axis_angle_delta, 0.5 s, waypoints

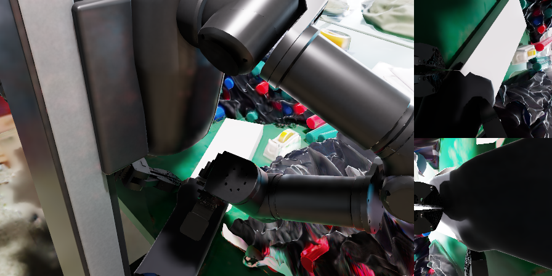R 141 -31 59, 49 55 -68, -41 83 38, 0. L 102 56 20, 75 -35 -55, -41 -91 3, 2. Camera -402 -561 716, 57 59 -57, 72 -70 0

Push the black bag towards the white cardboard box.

right position: -0.4 -0.1 -0.8; rotation: -0.99 0.14 -0.04 0.6
left position: 0.1 0.0 0.0; gripper: 0.0
